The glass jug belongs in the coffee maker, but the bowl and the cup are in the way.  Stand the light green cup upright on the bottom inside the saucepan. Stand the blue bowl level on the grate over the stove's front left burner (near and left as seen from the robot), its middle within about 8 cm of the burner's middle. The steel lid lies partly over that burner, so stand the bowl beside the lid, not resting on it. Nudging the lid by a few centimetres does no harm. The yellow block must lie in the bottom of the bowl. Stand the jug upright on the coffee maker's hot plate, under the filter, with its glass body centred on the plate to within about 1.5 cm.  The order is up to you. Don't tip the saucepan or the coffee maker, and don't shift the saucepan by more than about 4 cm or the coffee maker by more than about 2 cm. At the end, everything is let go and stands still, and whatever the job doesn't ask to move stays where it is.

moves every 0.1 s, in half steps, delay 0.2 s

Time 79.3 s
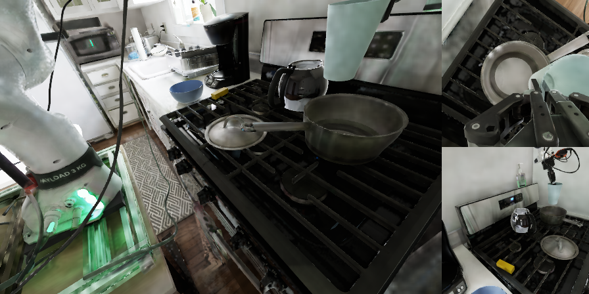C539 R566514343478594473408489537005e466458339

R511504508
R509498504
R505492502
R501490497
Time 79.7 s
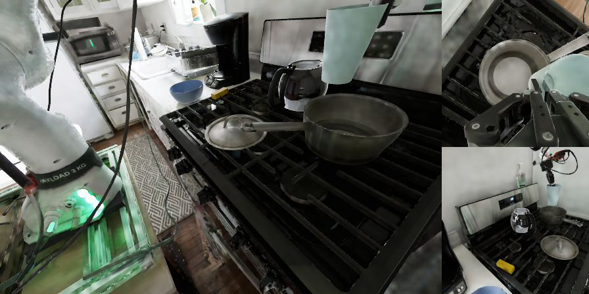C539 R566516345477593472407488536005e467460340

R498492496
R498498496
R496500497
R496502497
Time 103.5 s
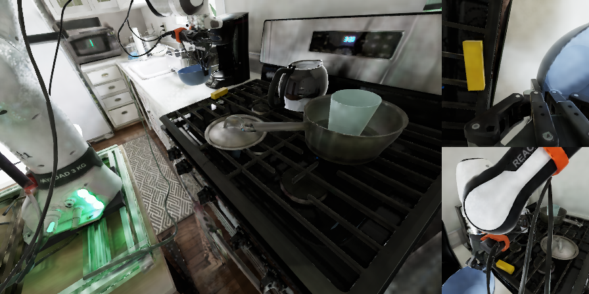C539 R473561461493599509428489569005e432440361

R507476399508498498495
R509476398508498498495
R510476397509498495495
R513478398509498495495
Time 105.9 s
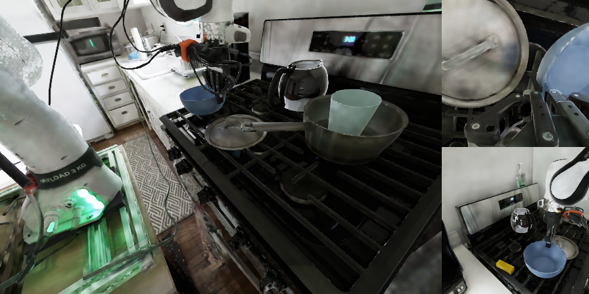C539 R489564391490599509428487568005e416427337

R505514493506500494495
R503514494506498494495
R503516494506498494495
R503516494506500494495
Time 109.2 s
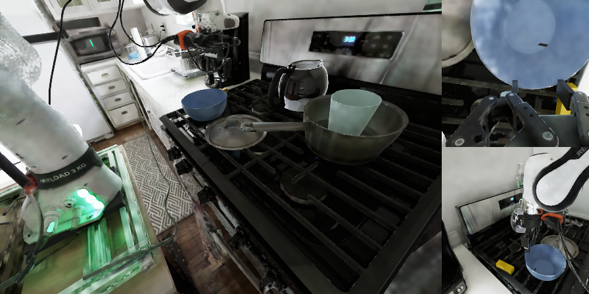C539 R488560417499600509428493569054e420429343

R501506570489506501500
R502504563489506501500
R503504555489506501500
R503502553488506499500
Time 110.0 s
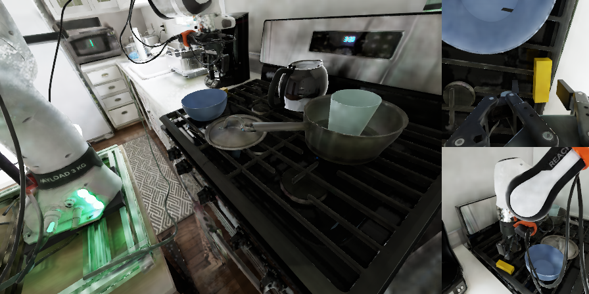C539 R487562438500600506430496572054e429435352

R502500524488504499500
R501500522488504499500
R501500520490504499500
R501500520490504499500
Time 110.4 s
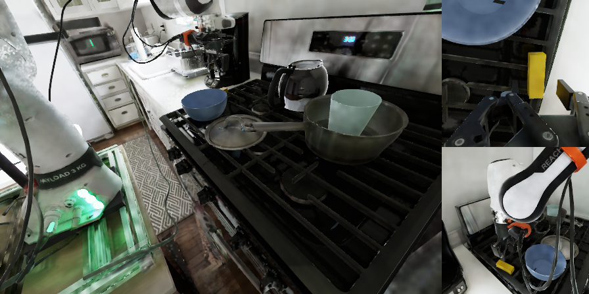C539 R487562442500600505431496572054e431436354

R502500512490504499500
R502498508491504500500
R504498503491504500500
R504498498491504500500
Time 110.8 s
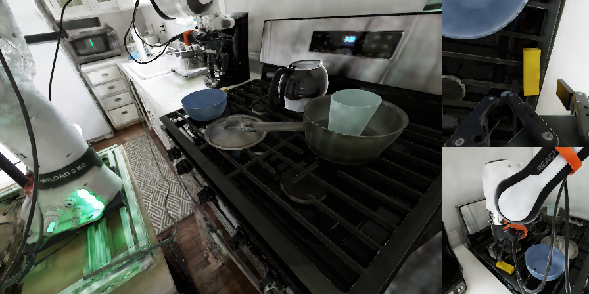C539 R487562445500600504431497572054e432437355

R504498498491504500500
R503498496491504500500
R502498499491502500500
R502498499493502499500
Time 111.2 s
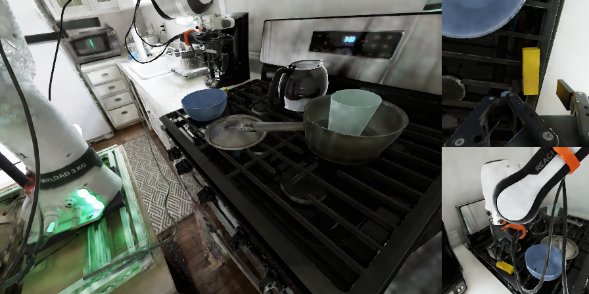C539 R487562445500600503431497573054e432438356

hold
hold
hold
hold
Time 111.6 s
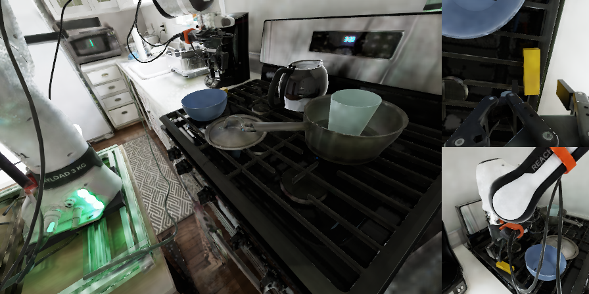C539 R487562445500600500432500574054e433438357

hold
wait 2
R498522501502496499494
R499546503502492499494
R500564504502492499500
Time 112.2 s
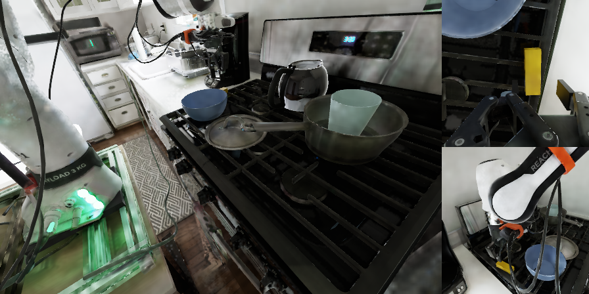C539 R487562445500600500432500574053e433439357

R499570507503492501500
R502560508504494500500
R503550510506494499500
R506538511505496497500
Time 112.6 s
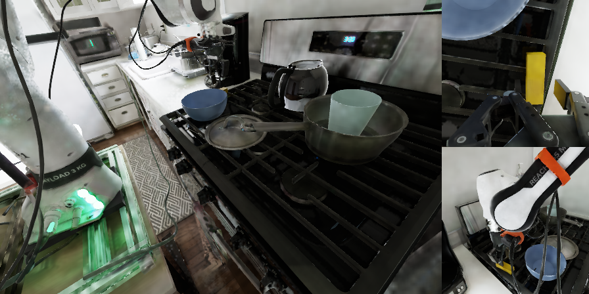C539 R486571444499600498430501572048e436441360

R505530509505496497500
R503520510505498497500
R504516512505498497500
R504516512505498497500
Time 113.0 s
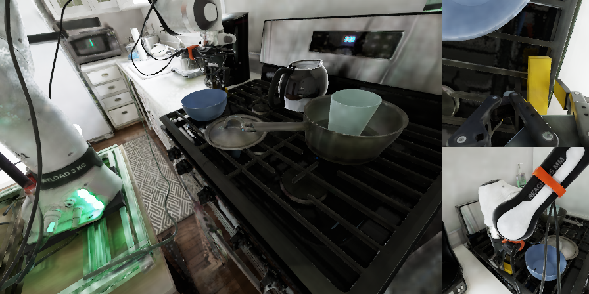C539 R487576444499600497429501571048e438443361

R504520512507500496500
R506522511508500498500
R505520509506500499500
R504514507506500499500
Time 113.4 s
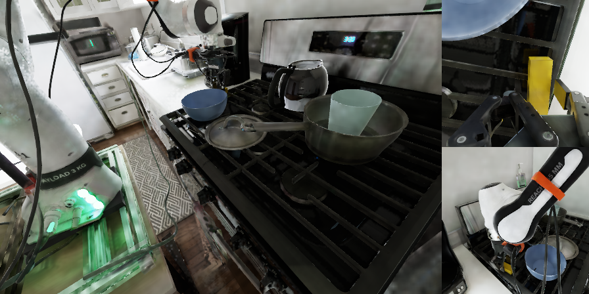C539 R487578444499600497429501570048e439444362

R503508510505500497500
R504504512505500497500
R504502512505500497500
R505502509505500497460
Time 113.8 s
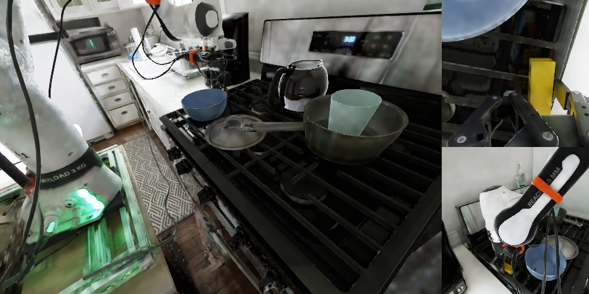C539 R486579444499600497429501570048e440445363

R504502507505500497460
R502502504504500498460
R498502501502500499465
R496502497500500500472
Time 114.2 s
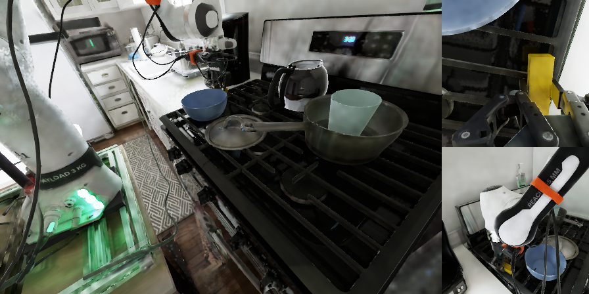C539 R487579446500600500429500570028e440445363

R496502497500500500472
R495502496500500500472
R495502496
R495502496
R495502496
R495502496
R495502496
R497474495
R497444495
R495400487
R491360480
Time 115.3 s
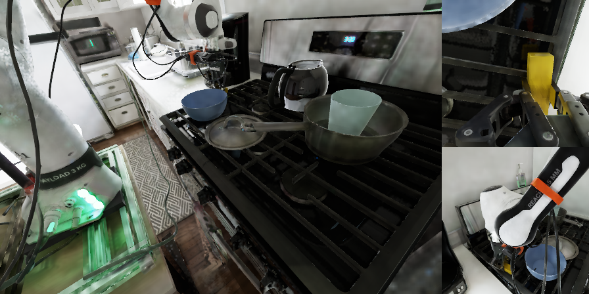C539 R488579446500600500429500570028e439444362

R481360451497504504490
R469376426498504505490
R463418402498506505490
R457452387497506506490
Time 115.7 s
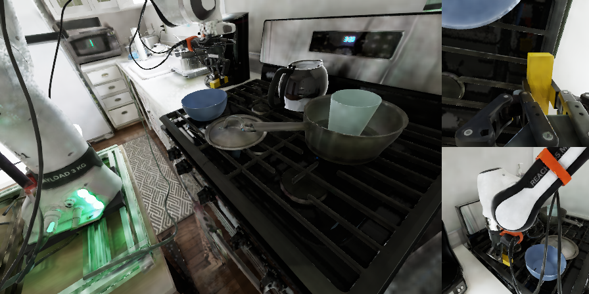C539 R488565445502600501431501572028e434439358

R454476381497508506490
R455484386498508505490
R457484391499506503490
R461482394501506502490
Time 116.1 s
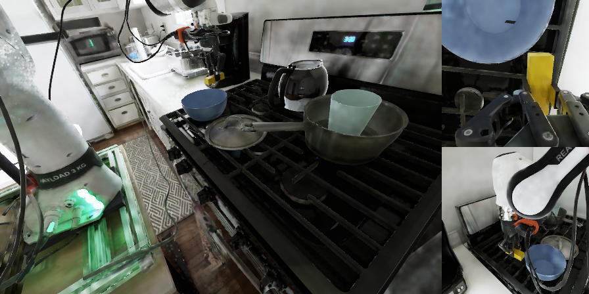C539 R485559432501600500434501576028e425432350

R465486396503506501490
R465490396503508501490
R469510405504506500490
R472530415504504498490
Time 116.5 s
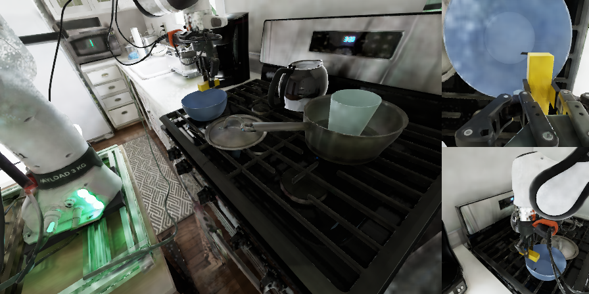C539 R480560418500600499438501579028e417429343

R480548438
R486554457
R493548474
R500544484
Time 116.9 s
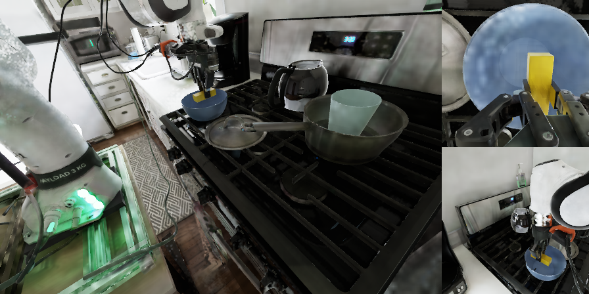C539 R476566407501600500441501581028e413427340

R506538490
R510534493
R511528494
R509522495
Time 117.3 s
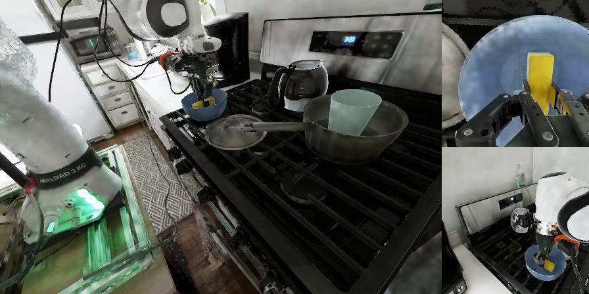C539 R474572405501600501441500581028e416428341

R509518495
R509516495
R510516497
R510516497
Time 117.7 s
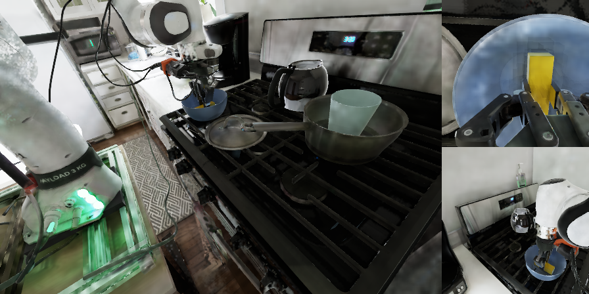C539 R474576405501600501440500580028e419429343

R510510497
R510506497
R510500497
R510500497
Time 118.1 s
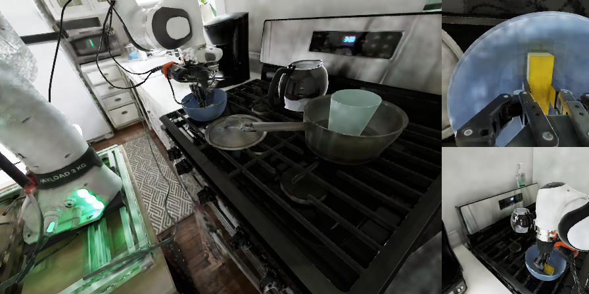C539 R474579405501600501440500580028e421430344

R510500497
R510500497
R508500498
R506500499
hold
R498500505
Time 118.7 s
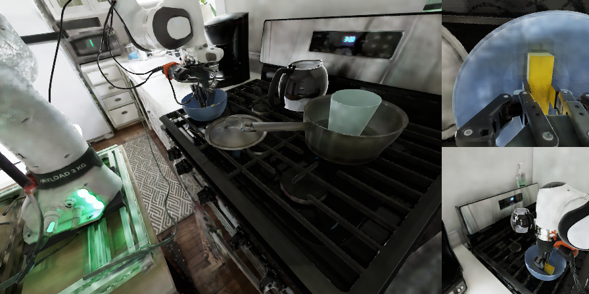C539 R475579404501600500441500580028e421430344

R498500505
R497500504
hold
hold
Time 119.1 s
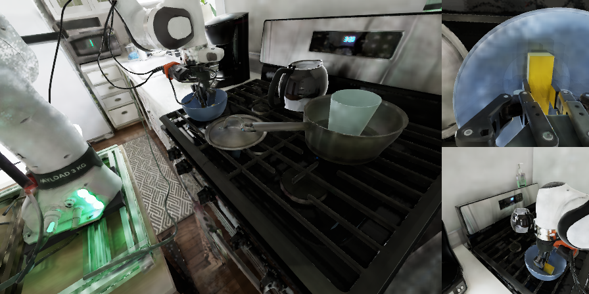C539 R475579404501600501440500580028e421430344

hold
hold
R499500498499500503514
R499500498499500503514
R499500498499500503514
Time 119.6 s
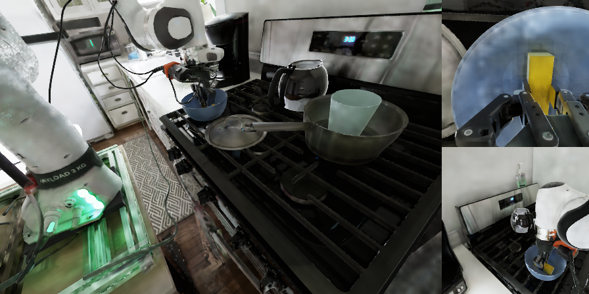C539 R475579404501600501440500580028e421430344

R499498498499500503507
R499466498
R500436500
R508394498501502497500
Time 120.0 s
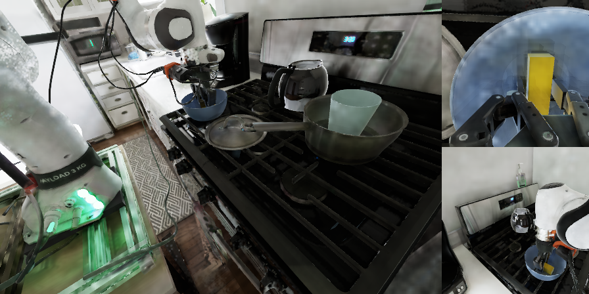C539 R475579404500600500440500580042e421430344

R517360493503502494500
R537360485507504487514
R554376478509506484515
R568410470511508483511
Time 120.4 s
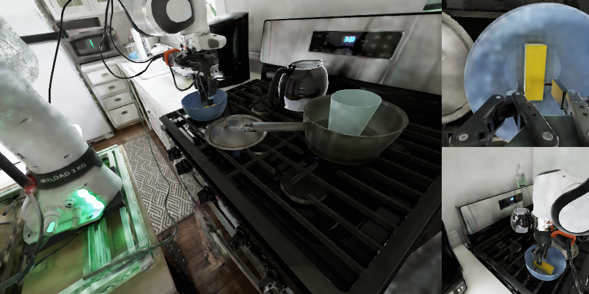C539 R479565406500600501441499581044e414428340

R575438466511510483500
R580458468513510482500
R586464474514510479500
R589466479515510478500
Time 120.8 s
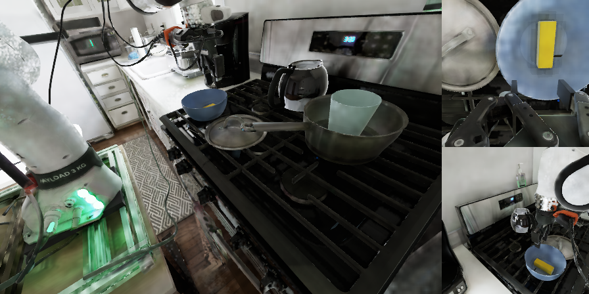C539 R488554403508600505444500583056e407426335

R592466480513510477500
R594464481512508475500
R595466483512508475500
R596468485512508475500
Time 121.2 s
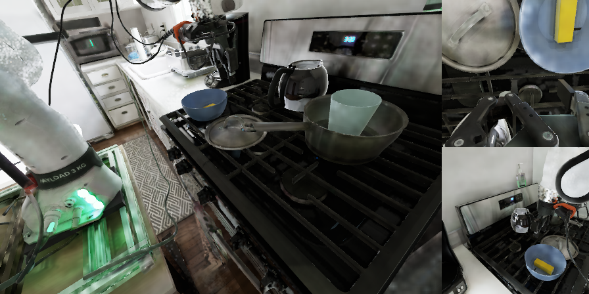C539 R500550399517598511449499586056e408426334

R596470485512508475500
R599472485512508475500
R597474486512508475500
R572482491508506482500
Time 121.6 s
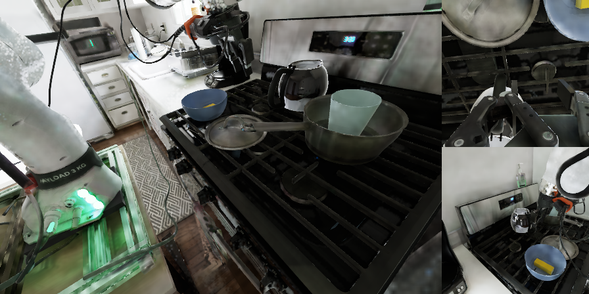C539 R513545396528595515453500589056e410426334

R566484492507506483500
R559482496508506485500
R559480496508506485500
R548484497507506487500
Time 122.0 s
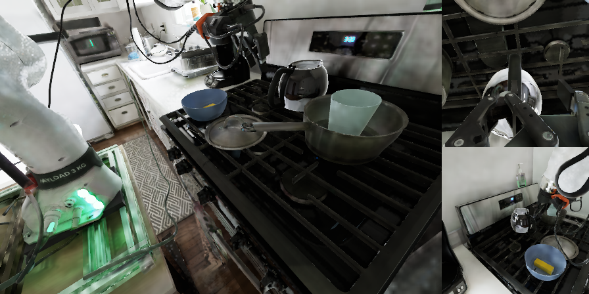C539 R524542394535592517456500590056e413427334

R544486497507506487500
R538488500505506488500
R534490500505506488500
R531490499506504490500
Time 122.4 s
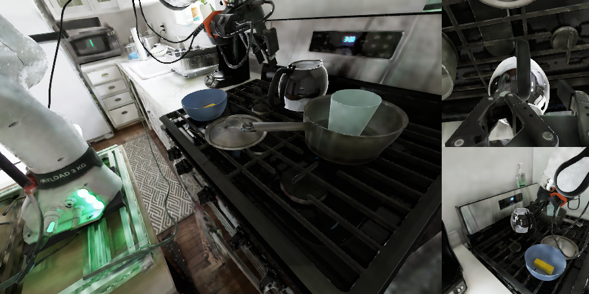C539 R530540393540590518458500591056e415427334

R530490500506504490500
R530490500506504490500
R528490501504504491500
R523492501504504491500
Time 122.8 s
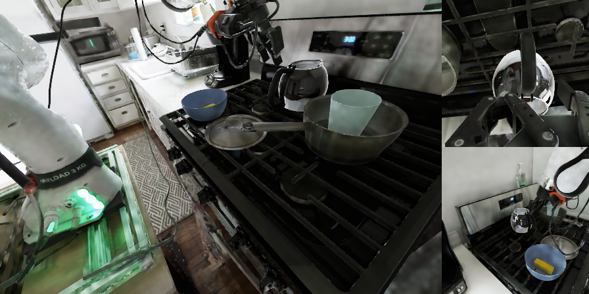C539 R533539392542589518459500591056e417427335

R517492502503502494500
R513494502503502494500
R511494503503502494500
R508494502503502494500
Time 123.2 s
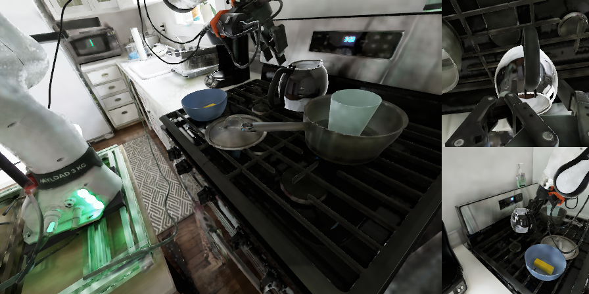C539 R535539392544588518460501592056e418428335

R508496502503502494500
R505498502
hold
hold
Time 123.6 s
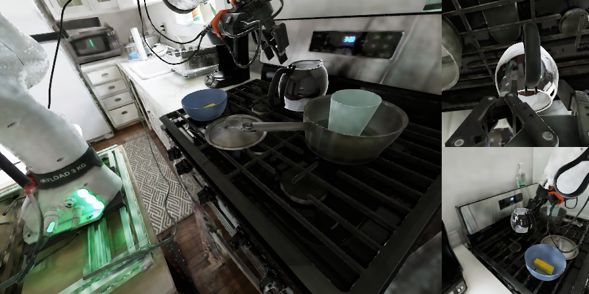C539 R536538392546587519461501592056e418428335

R496500502
R494500501
R494500501
R494500501
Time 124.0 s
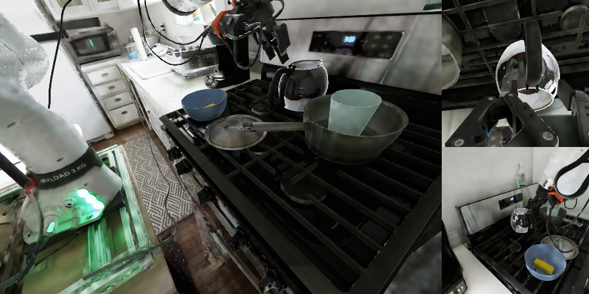C539 R537538392547586519461500592056e419428335

R496498500
R497498499
R497496499
R497496499
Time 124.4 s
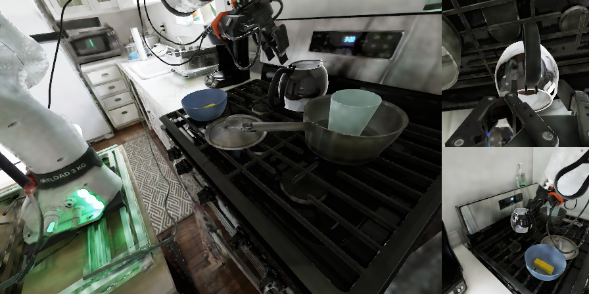C539 R537538393546586519461500592056e419428335

R497496499
R497496499
R499496498
hold
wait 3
